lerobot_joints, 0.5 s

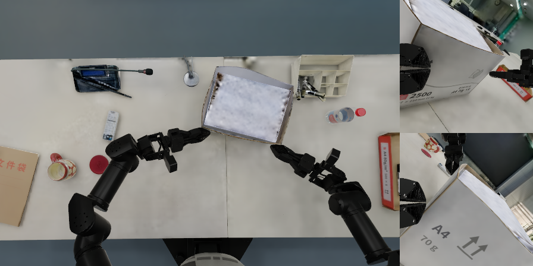R joints -21 -69 56 -85 -88 -1 46, 444 -257 141, 50 83 -26, 57 -54 -62, 0. L joints -50 37 -76 -59 2 -44 -20, 502 11 148, 22 -92 -33, -69 10 -72, 0. Camera 474 30 1172, 3 1 -100, 0 -100 -1
{"right_j1.pos": -20.7, "right_j2.pos": -68.8, "right_j3.pos": 55.9, "right_j4.pos": -84.6, "right_j5.pos": -88.2, "right_j6.pos": -0.8, "right_j7.pos": 45.9, "right_grip.pos": 0, "left_j1.pos": -50.4, "left_j2.pos": 37.1, "left_j3.pos": -75.6, "left_j4.pos": -58.6, "left_j5.pos": 2.0, "left_j6.pos": -44.3, "left_j7.pos": -20.3, "left_grip.pos": 0}

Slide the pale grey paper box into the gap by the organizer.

{"right_j1.pos": -22.8, "right_j2.pos": -68.4, "right_j3.pos": 55.0, "right_j4.pos": -83.7, "right_j5.pos": -88.0, "right_j6.pos": 0.7, "right_j7.pos": 45.1, "right_grip.pos": 0, "left_j1.pos": -50.7, "left_j2.pos": 36.3, "left_j3.pos": -75.2, "left_j4.pos": -57.4, "left_j5.pos": 2.2, "left_j6.pos": -44.5, "left_j7.pos": -20.0, "left_grip.pos": 0}
